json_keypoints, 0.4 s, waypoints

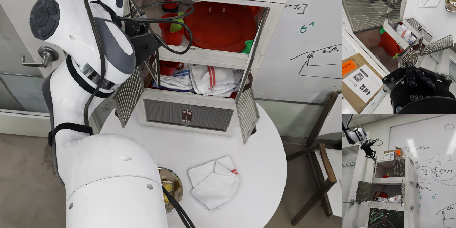R 648 192 757, 67 -24 -70, -40 68 -62, 1. Camera 120 6 1315, 49 10 -87, 21 -98 0
{"arm": {"points": [568.2, 221.5, 840.8, 652.6, 185.3, 762.9, 644.3, 199.3, 750.1]}}

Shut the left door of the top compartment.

{"arm": {"points": [623.6, 177.6, 842.6, 707.5, 143.5, 763.2, 698.5, 157.6, 750.4]}}
